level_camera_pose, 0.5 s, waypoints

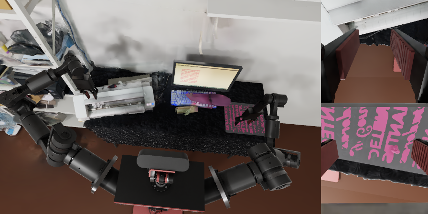R 601 1287 546, -2 100 0, 99 2 11, 86. L -421 1091 642, 0 100 0, 100 0 -10, 39. Camera 1352, 1 89 46, 100 -2 0
R650822386498600500599502511086 L395773411500600500600500490039

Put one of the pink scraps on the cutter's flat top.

R659829381500600499599500511086 L395773411500600500600500490040
